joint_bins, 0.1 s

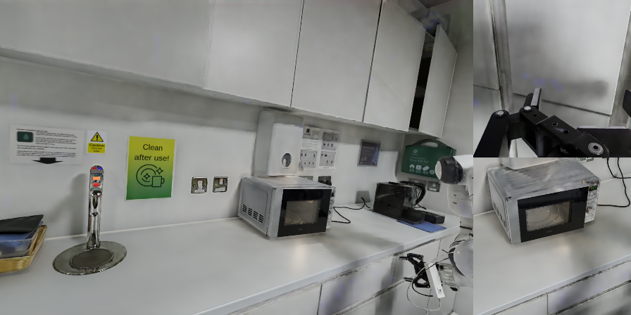R joints -42 29 -20 -143 115 108 -76, 379 -347 -91, 92 2 -39, 39 1 92, 88. Camera -116 964 474, 86 -51 -9, -50 -86 11

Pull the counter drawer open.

128 128 128 128 128 128 128 254
